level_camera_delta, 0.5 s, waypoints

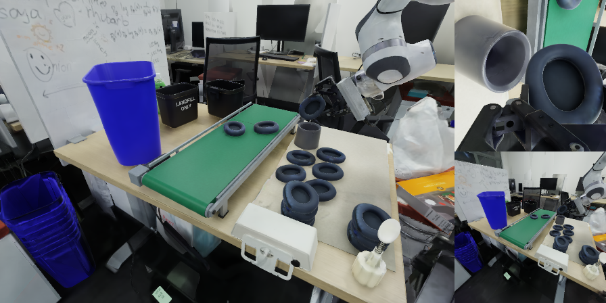R 330 297 807, -55 61 56, -57 -77 28, 76. Camera 465, 0 53 85, 100 0 0

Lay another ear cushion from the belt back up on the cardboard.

R546495513540471475479
